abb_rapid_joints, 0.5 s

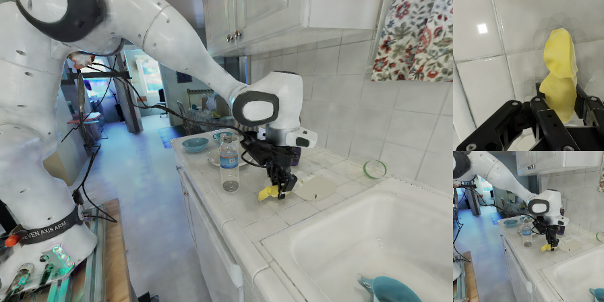R joints -14 27 -11 -105 8 132 -12, 588 -260 24, 0 0 -100, 27 96 0, 33. Camera 217 -602 376, 46 80 -38, 85 -52 -7
MoveAbsJ [-13.6,27.1,-11.3,-105.3,7.8,131.8,-12.4], vmax, fine, tool0;
g_MoveTo 33.3;

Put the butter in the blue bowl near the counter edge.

MoveAbsJ [-13.4,25.3,-11.6,-105.2,7.1,130.2,-11.9], vmax, fine, tool0;
g_MoveTo 32.9;
